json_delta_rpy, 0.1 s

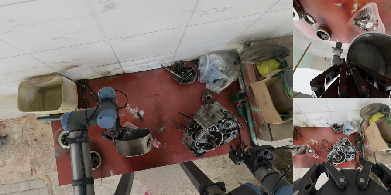R 372 -364 419, 47 1 -88, -1 -100 -1, 88. L 455 198 230, -78 8 -62, 4 -98 -18, 8. Camera 564 18 1343, 9 -2 -100, -18 -98 0

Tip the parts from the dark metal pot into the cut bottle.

{"left": {"position": {"x": 0.0, "y": 0.1, "z": 4.1}, "rotation": {"roll": 0.0, "pitch": -3.8, "yaw": 0.0}, "grip": 0.00}}
